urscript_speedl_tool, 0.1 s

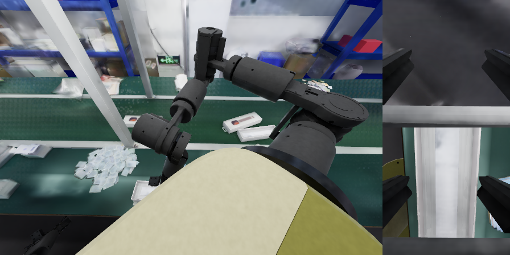R -111 542 148, -27 96 2, 4 0 100, 75. L -655 782 62, -48 69 54, 72 -3 69, 78. Base. Head -42 49. Camera 609, 0 75 66, 100 0 0

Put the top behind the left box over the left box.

speedl(in_tool([0.017, 0.000, -0.055, 0.00, 0.00, 0.02]), a=5) # right
rq_move(0) # right
speedl(in_tool([0.000, 0.000, 0.000, 0.00, 0.00, 0.00]), a=5) # left
rq_move(0) # left
set_base([0.000, 0.000, 0.00])
set_head([0.00, 0.00])
